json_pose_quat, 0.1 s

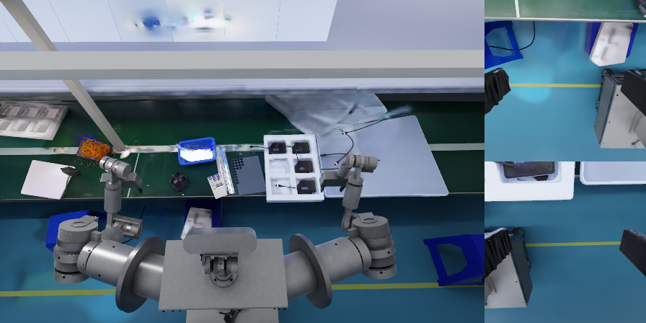R 406 -543 255, -4 -3 -100, -1 -100 3, 96. L 406 531 258, -3 -1 -100, 1 -100 1, 96. Camera -142 -40 1563, 49 -2 -87, -1 -100 1
{"right": {"position": [0.406, -0.543, 0.255], "rotation": [0.013, 1.000, -0.007, -0.021], "gripper": 0.096}, "left": {"position": [0.406, 0.531, 0.258], "rotation": [0.005, 1.000, 0.006, -0.015], "gripper": 0.096}}

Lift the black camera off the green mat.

{"left": {"position": [0.409, 0.528, 0.256], "rotation": [0.005, 1.000, -0.006, -0.015]}}
